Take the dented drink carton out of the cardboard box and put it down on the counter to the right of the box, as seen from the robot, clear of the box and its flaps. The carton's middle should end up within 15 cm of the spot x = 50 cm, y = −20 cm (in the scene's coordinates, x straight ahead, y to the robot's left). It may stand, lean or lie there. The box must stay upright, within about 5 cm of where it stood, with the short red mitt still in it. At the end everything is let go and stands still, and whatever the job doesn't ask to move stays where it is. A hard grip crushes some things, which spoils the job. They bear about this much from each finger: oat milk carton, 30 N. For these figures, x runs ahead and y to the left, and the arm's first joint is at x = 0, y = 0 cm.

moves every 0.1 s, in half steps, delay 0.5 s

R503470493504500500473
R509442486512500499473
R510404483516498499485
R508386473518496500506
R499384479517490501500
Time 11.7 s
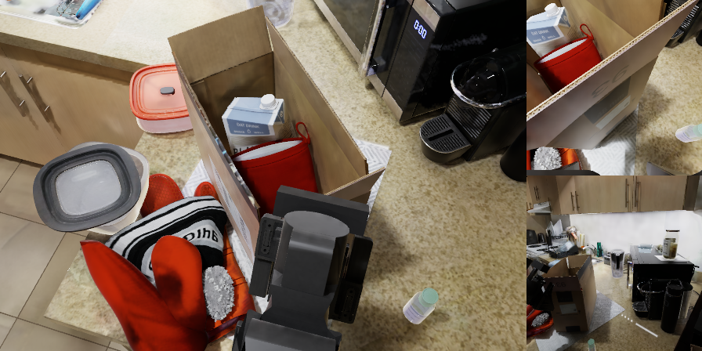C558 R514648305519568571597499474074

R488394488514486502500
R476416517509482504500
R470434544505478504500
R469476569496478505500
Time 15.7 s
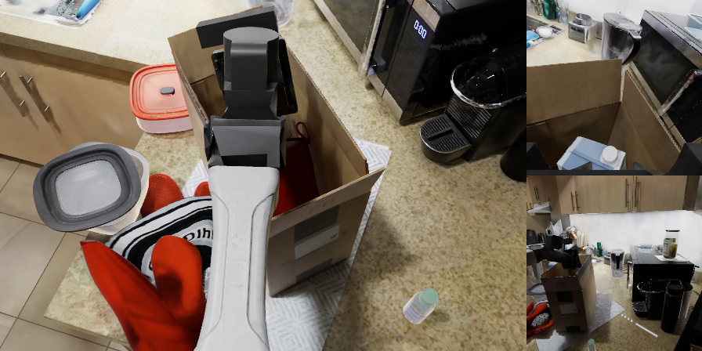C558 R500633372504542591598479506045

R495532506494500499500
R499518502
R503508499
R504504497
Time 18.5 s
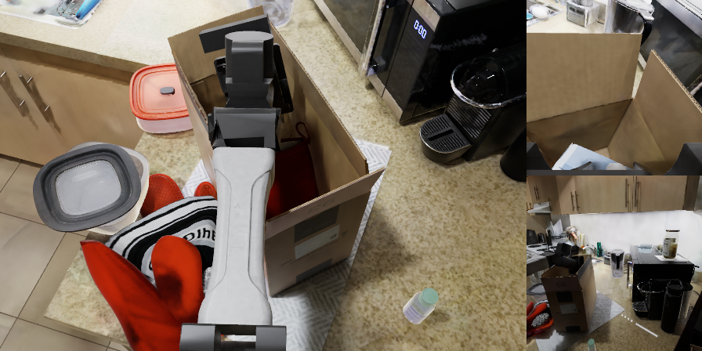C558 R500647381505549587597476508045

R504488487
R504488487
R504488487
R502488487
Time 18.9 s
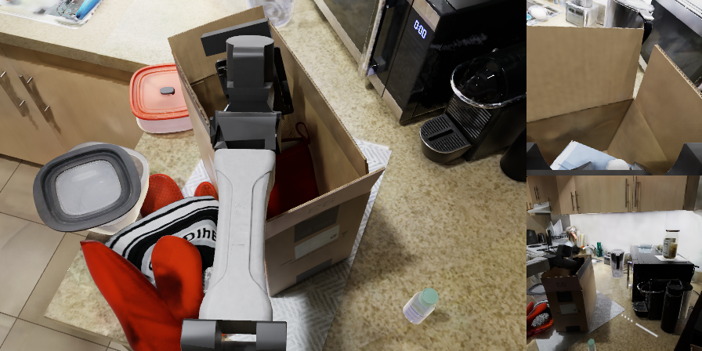C558 R500648382505547588597476508045

R501488489
R498488490
R495490491
R494490493
R495490497
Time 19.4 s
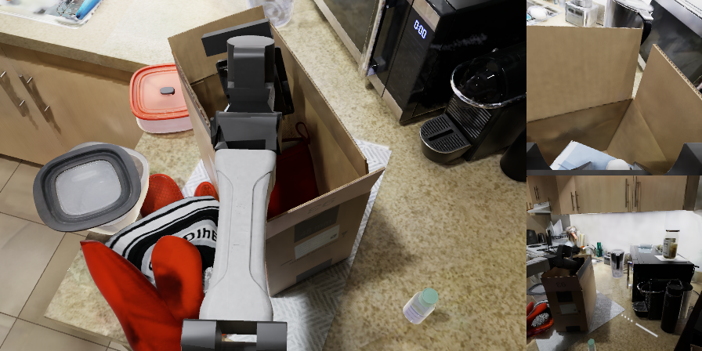C558 R500648382505547588597476507045

R496492500
R497494501
R499494502
R499494502
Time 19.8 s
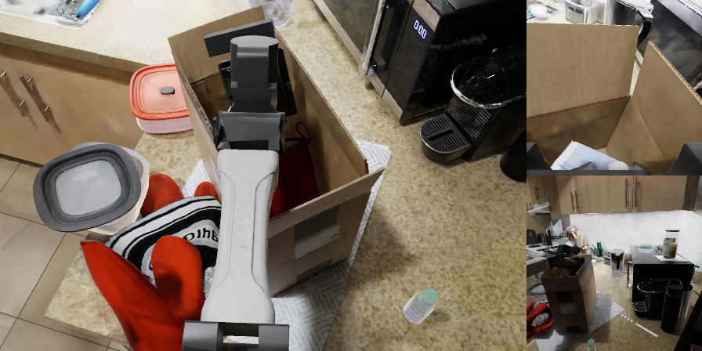C558 R501648381505548588597476508045

R499494502
R499494502
R499494502
R499494502
R499496502
R499496502
R499496502
R504494502503500499494
R510492502503500499494
R510492502503500499485
R508494502503500499485
R510494502503502499485
R510494502502502501487
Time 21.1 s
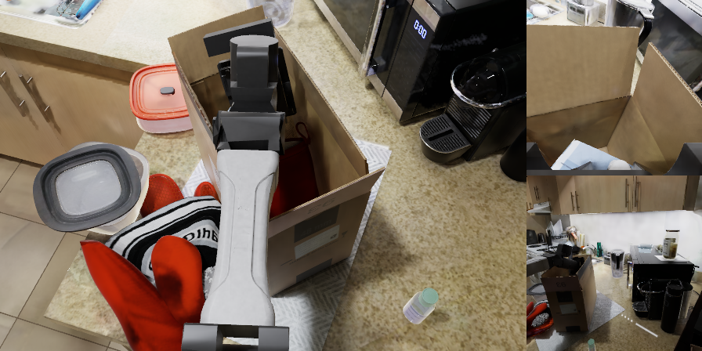C558 R501647381504548588597476509044

R510494502502502501493
R508494502502502501488
R508494502502502501493
R505494503503500499493
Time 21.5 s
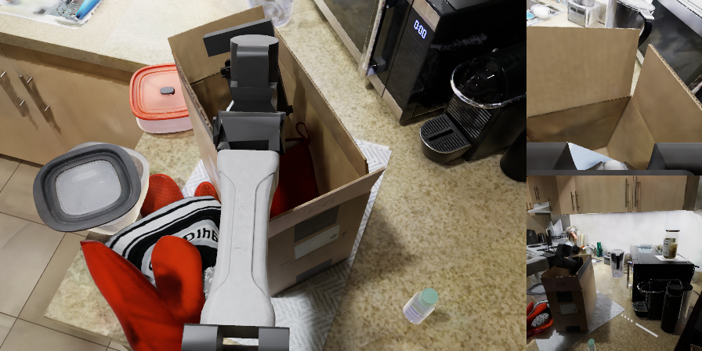C558 R501647381504548588597476509022

R499478502505502503493
R496464500509504504490
R490438498516506508490
R487416494522508510490
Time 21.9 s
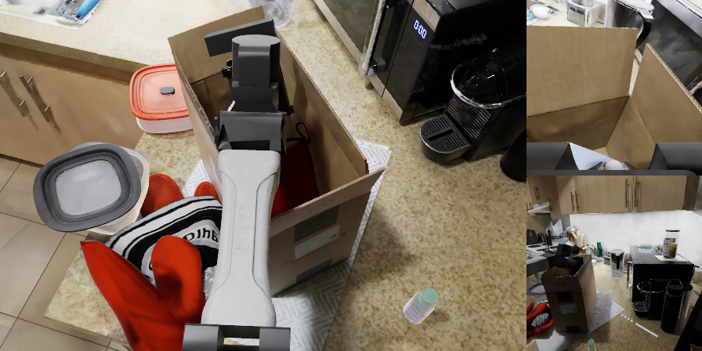C558 R501647381504548588597476509021

R485404490525508512490
R482404491527508513490
R487432498522506510490
R490468506514506507490
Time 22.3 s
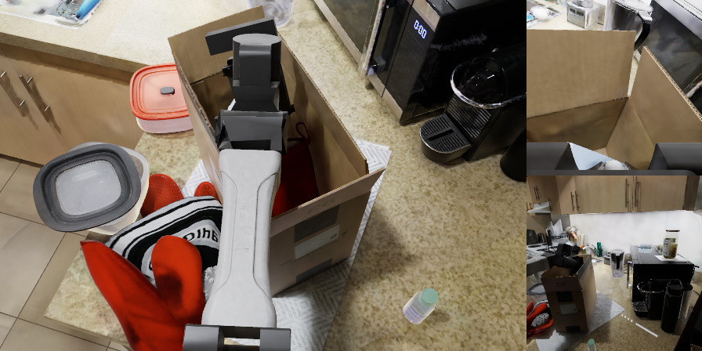C558 R501646381504547588597477509021

R492500512506504505490
R494518513
R494520513
R492520512
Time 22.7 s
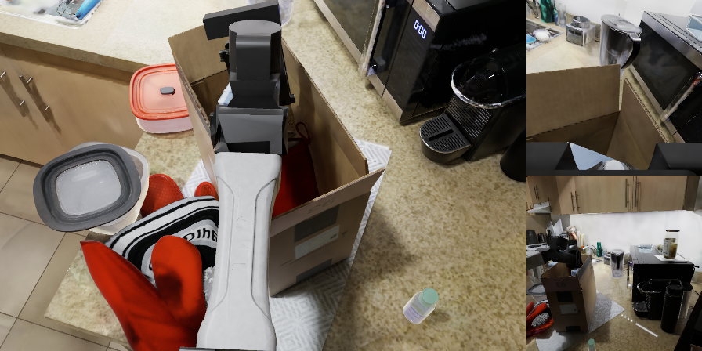C558 R500633378504539592598481504021

R495520511
R496518509
R497512507
R497506507
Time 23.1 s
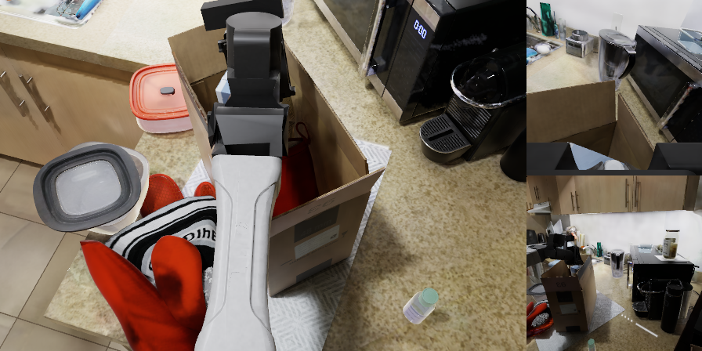C558 R500628378504535594598482503021

R497508505
R496510505
R496512503
R498512504
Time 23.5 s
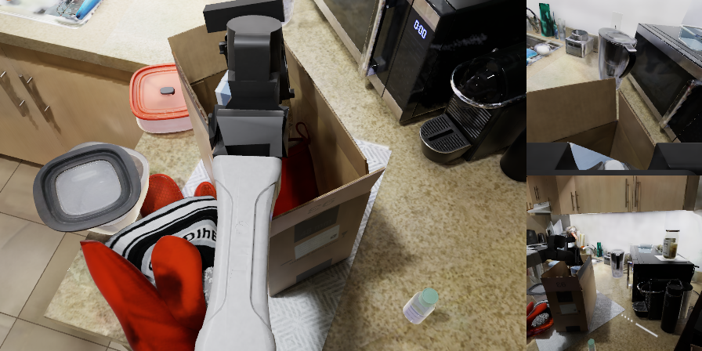C558 R500630378504535594599484502021

R499512502
R501512503
R501512503
R501510503
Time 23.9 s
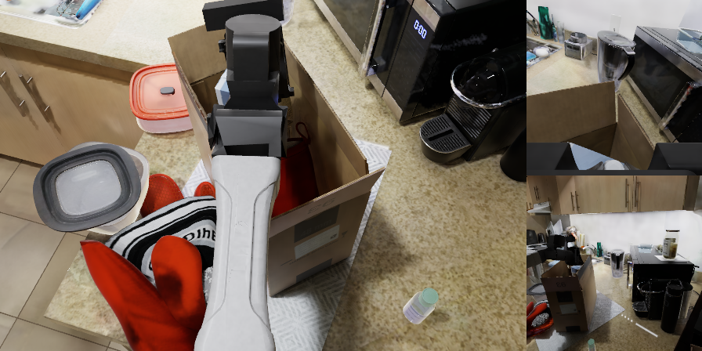C558 R500629379504533594599483501021

R501510503
R502506501
hold
R501496498
R501494498
R501496498
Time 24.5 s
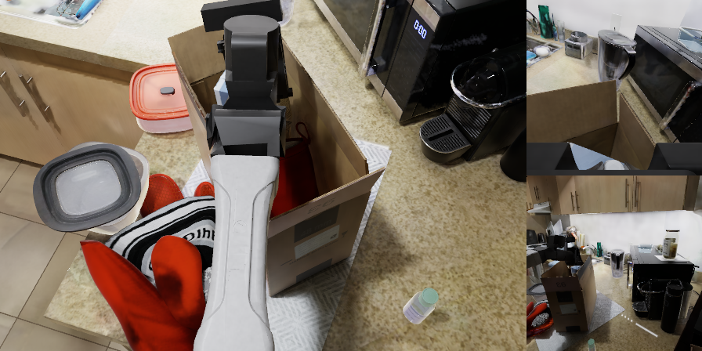C558 R500630379504534594599483501021

R501496498
R501496498
R501496498
R501496498
R501496498
R500462491507502503490
R497430483515504510490
R499386471526508515490
R499346455535510519490
R501348456534508516490
R503320442541508515490
R504352453536506513490
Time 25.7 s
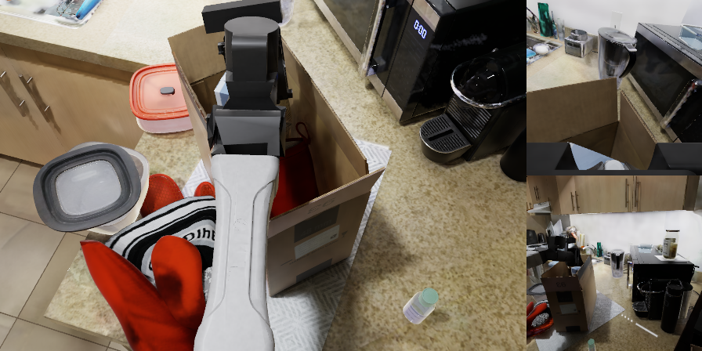C558 R500631379504535594599484501021

R509346449538508514490
R513340440541510517490
R517328426543510521490
R513350435537508515490
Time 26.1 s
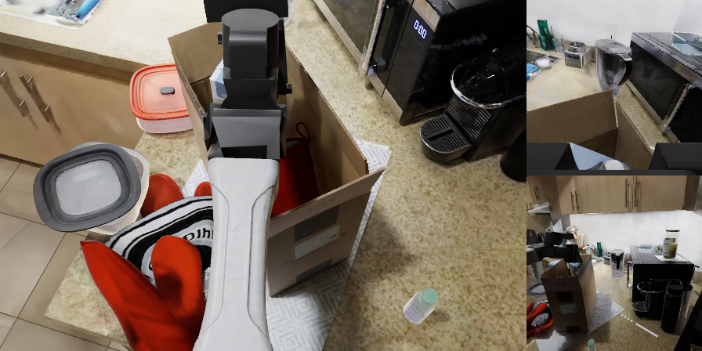C558 R499624377505530595599490498021

R516342425541508517490
R521340419542508518490
R522372435534508516490
R524360423539506516490
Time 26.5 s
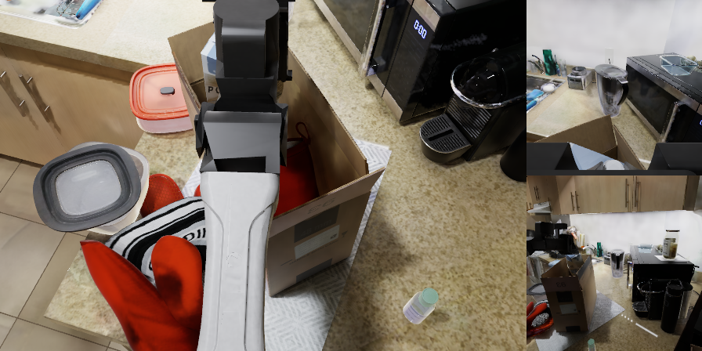C558 R498607371506517598600497494021

R520352412542506520490
R518376425534504516490
R522366411539504516490
R531360402542506518490
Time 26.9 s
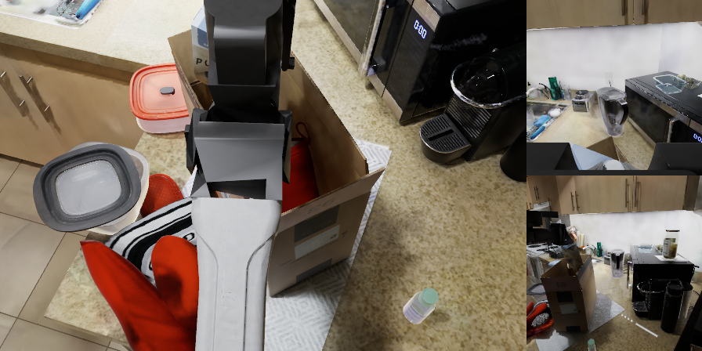C558 R498592365507506600600504493021

R525384419535504515490
R538398421534506512490
R546416427531508510490
R560428429527512508490
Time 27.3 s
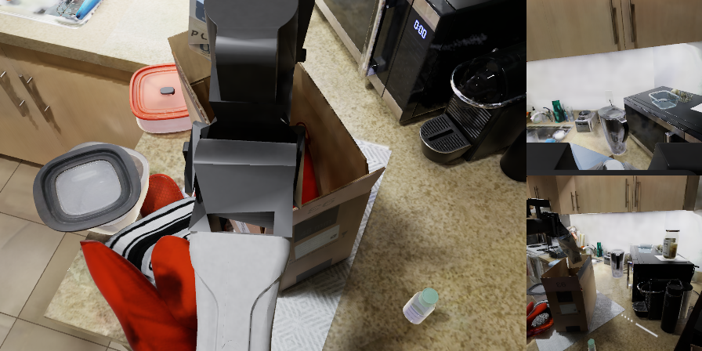C558 R501577356510493599599514491021

R545442444522508506490
R547454447519508502490
R556466452517510501490
R575474449513514500490
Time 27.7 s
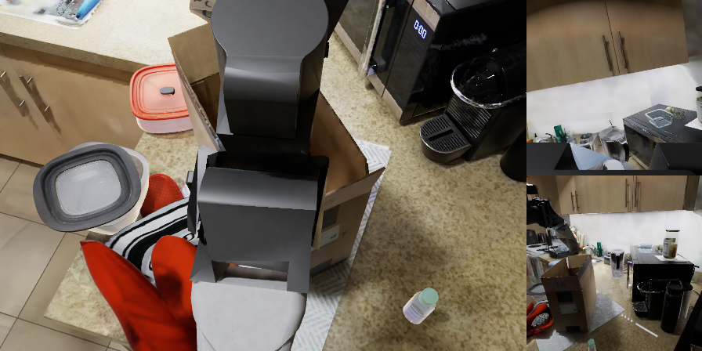C558 R505564347514481597597520490021

R556472456514510498490
R549480461511508496490
R545490466510506494490
R556496467508508493490
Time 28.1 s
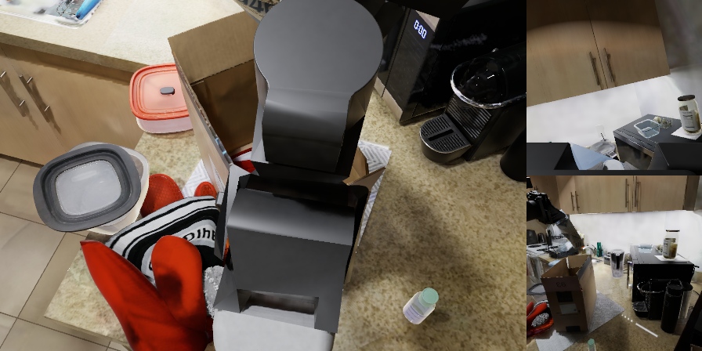C558 R516559341523475594595525483021

R544490468508506493490
R542496471504506491490
R541502475502506490490
R550518479499508488490
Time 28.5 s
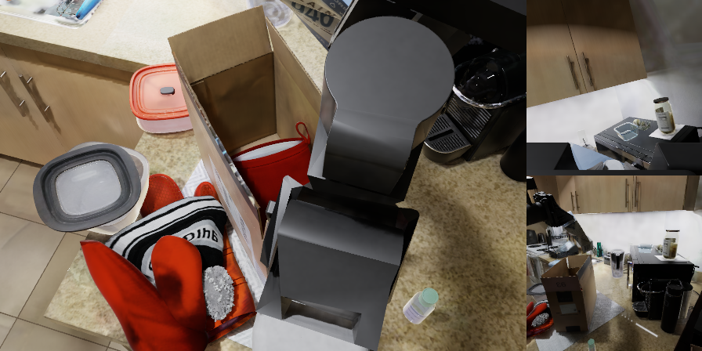C558 R529561338533475591593525473021

R542510478501506489490
R538514480499506488490
R535516483499504488490
R543528485495504487490
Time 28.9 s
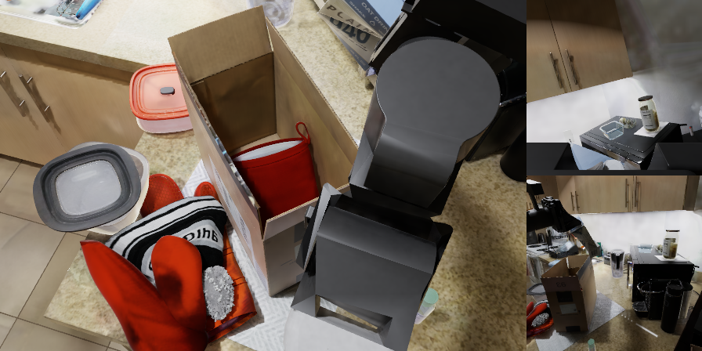C558 R538566337539477589591525467021

R535520483496504489490
R534524485496502489490
R533530491495502491490
R542548496491504491490
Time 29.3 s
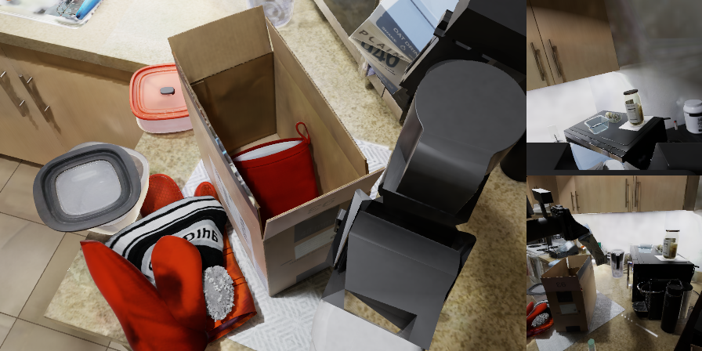C558 R547573337544481588589523460021

R534538494493502492490
R534544498491502491490
R537556502490500493490
R544574505487502494490
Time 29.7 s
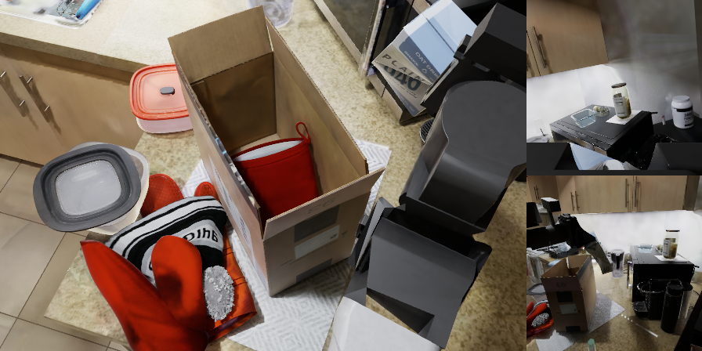C558 R554580336548485587587519455021

R537564506489500495490
R536570508487500496490
R534572507487500496490
R539578506487500496490
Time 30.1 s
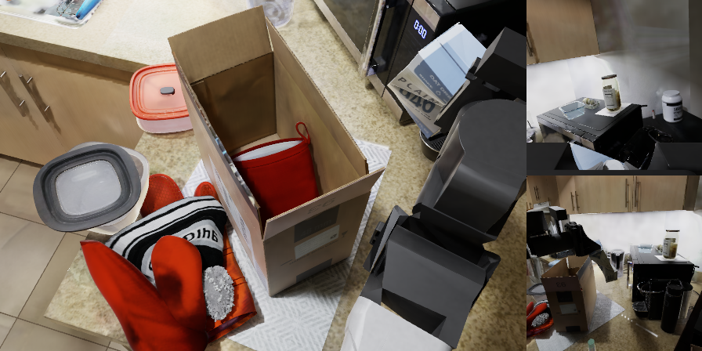C558 R560588335551490585586515451021

R533564505489500495490
R533572505488500497490
R531574506488498497490
R533582505487498496490
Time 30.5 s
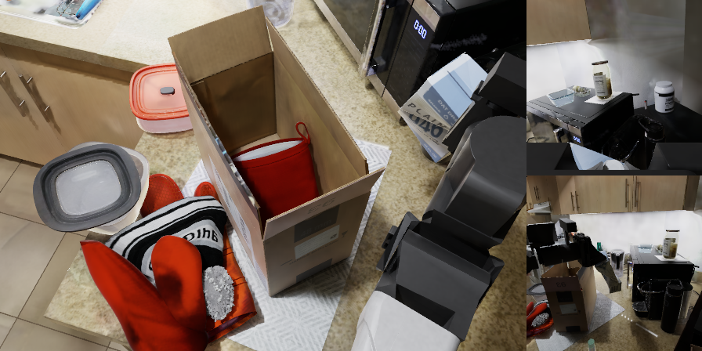C558 R565598336553496585584512448021

R529568505490498498490
R529574505487498498490
R526576506489498499490
R529584505487498498490
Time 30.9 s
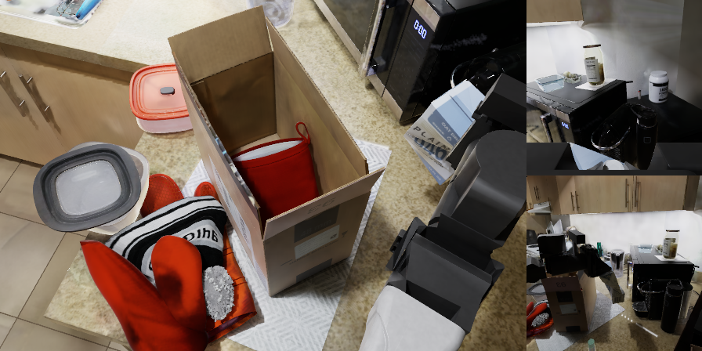C558 R570609337555503583583508445021

R523572502490498498490
R524578500489498499490
R524578500490498498490
R524576500490498498490
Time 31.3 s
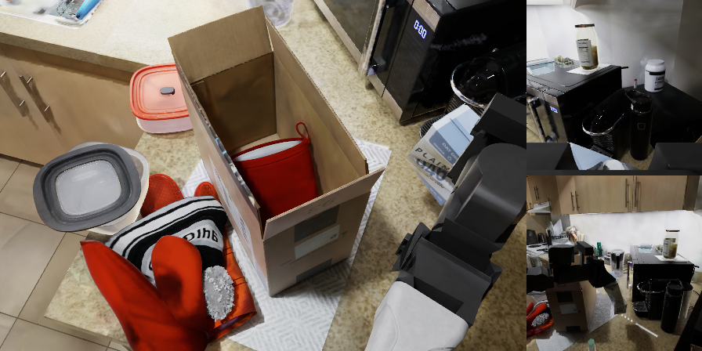C558 R574620337556509582582505443021

R520562501492498498490
R518556500494498499490
R516548499496498498490
R514544498496498498490
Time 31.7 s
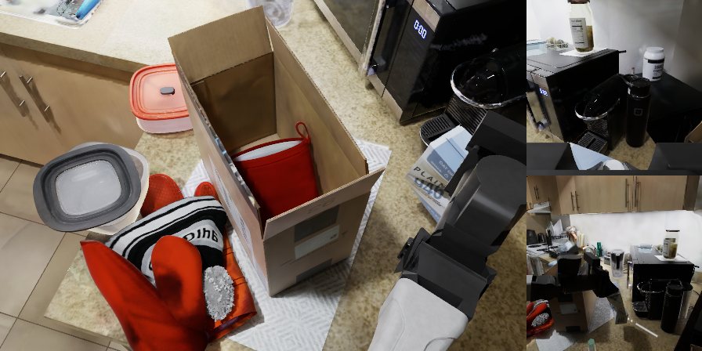C558 R576632338556516581582502443021

R515544496
R513542495
R513536495496498498490
R511534496
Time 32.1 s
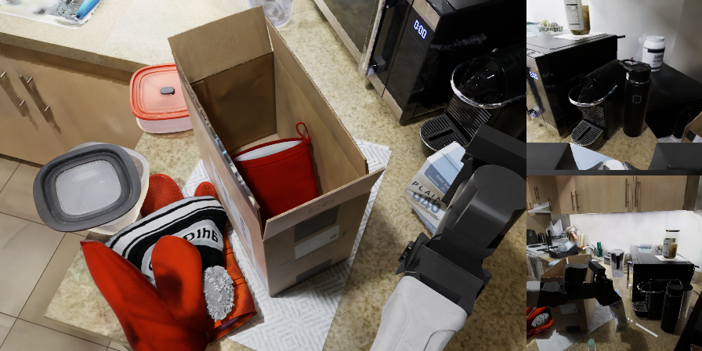C558 R578641339556520580582500442021

R511532496
R511532496496498498490
R511532496
R509528495
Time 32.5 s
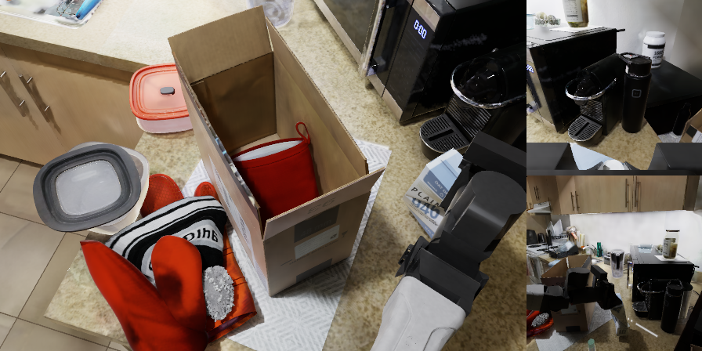C558 R579646339557522580582499442021

R510520494
R508516493
R508516493
R508516493
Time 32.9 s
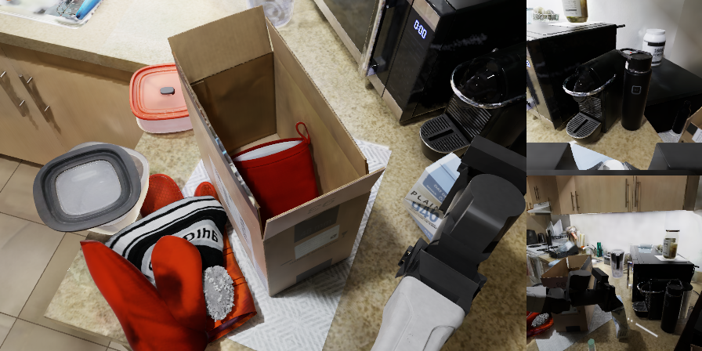C558 R580649339557523579582498442021

R508516493
R505514494
R503508499
R498502504
R496500505
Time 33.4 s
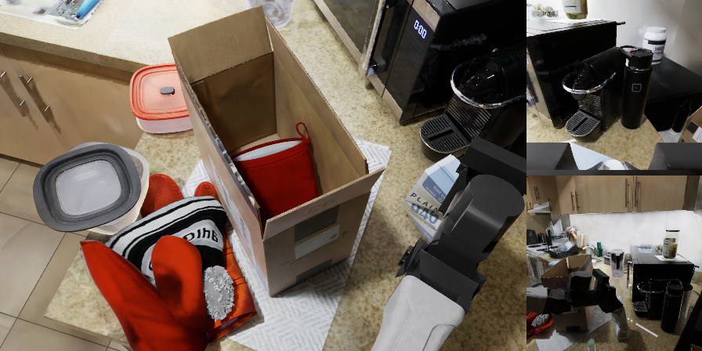C558 R580650339557523579582498442021

R496500503
hold
hold
hold
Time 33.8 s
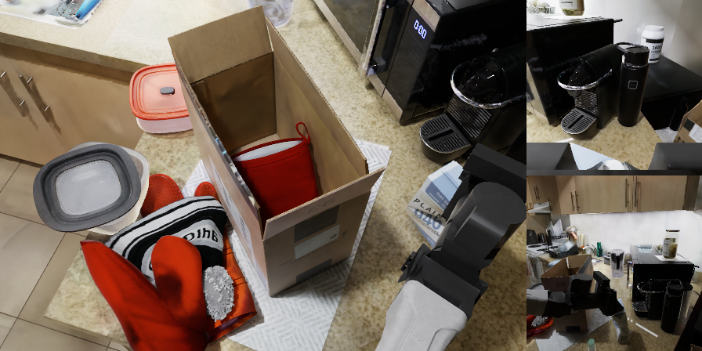C558 R582652338557524579581497442021

hold
R498500499500500500527
R498500499500500500527
R498492499500500500521
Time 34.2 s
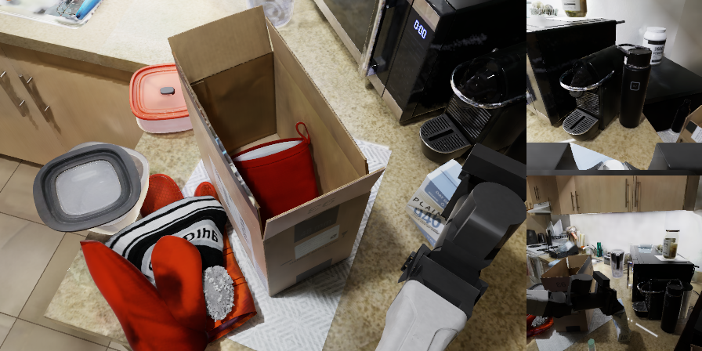C558 R581651339556523580582497443021

R498486499
R500464500
R499442502503500499500
R496410498506500496500
R494390493509500495500
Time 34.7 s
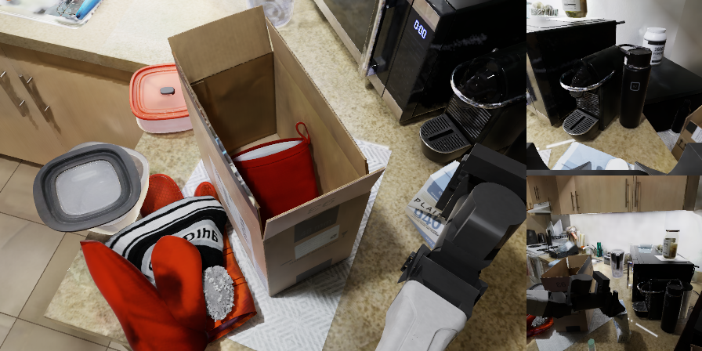C558 R581651339556523580582497443047

R482388478506500496500
R470384461506500496500
R461390448505500498500
R457396442505500498500
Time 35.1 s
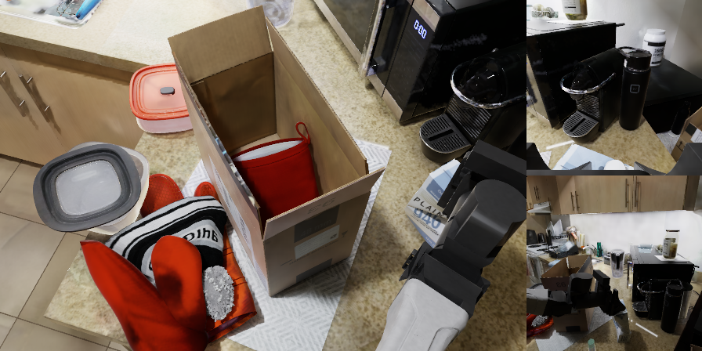C558 R582650339556522580582497443046

R467424453
R477458465
R485490475496500505500
R488504479492502507500
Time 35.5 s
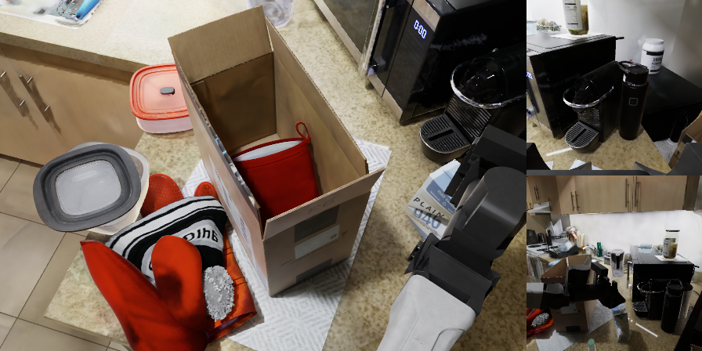C558 R582641339556519580582497443046

R490502480495502506500
R490500480495502506500
R492494480
R494490484
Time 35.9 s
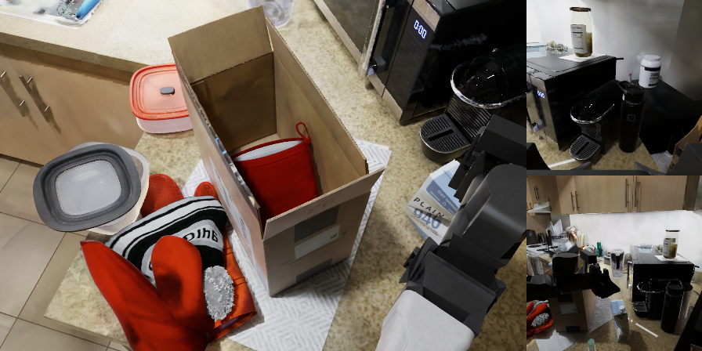C558 R578627334557512581582497443046

R496488489
R497492496
hold
hold
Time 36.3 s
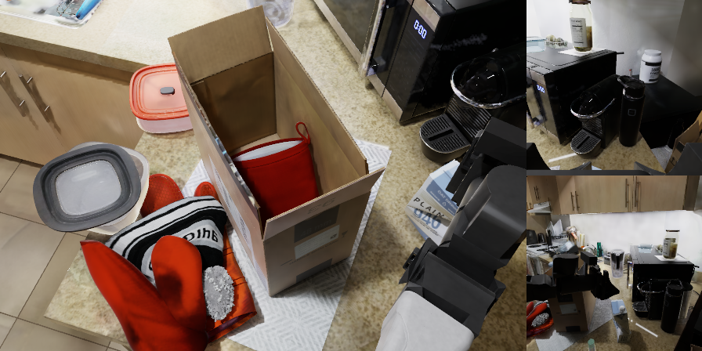C558 R577629334556515581582497443046

hold
hold
hold
hold
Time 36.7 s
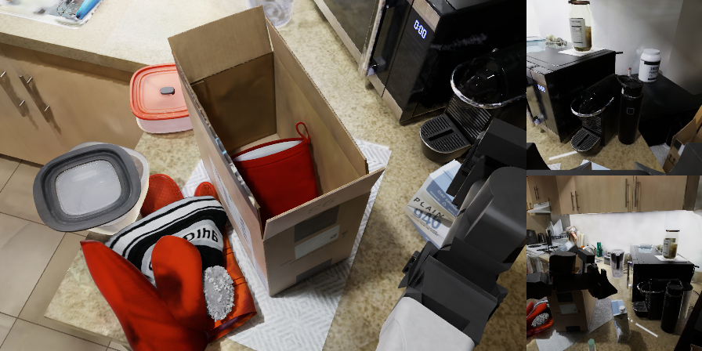C558 R576627332557516581582497443046

hold
hold
hold
hold
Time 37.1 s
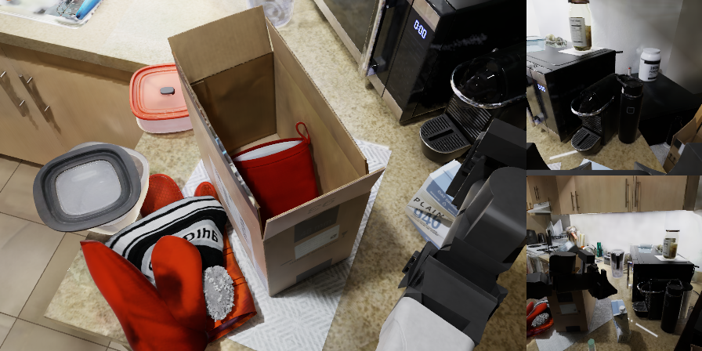C558 R576628332557517581582497443046

hold
hold
hold
hold
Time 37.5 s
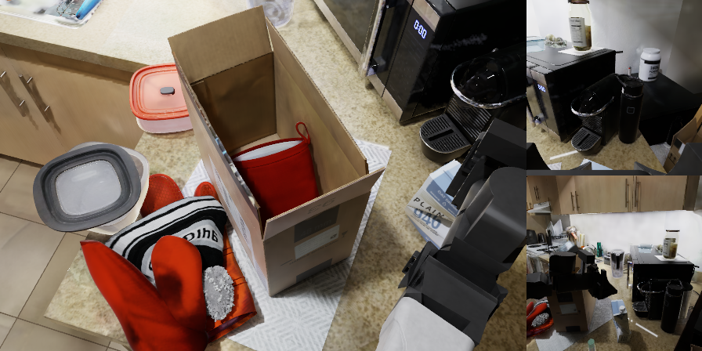C558 R576628332557517581582498443046

hold
hold
hold
hold
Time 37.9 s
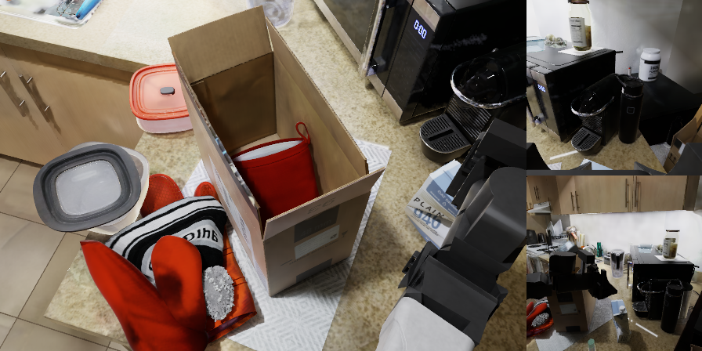C558 R576628332557517581582498443046

done
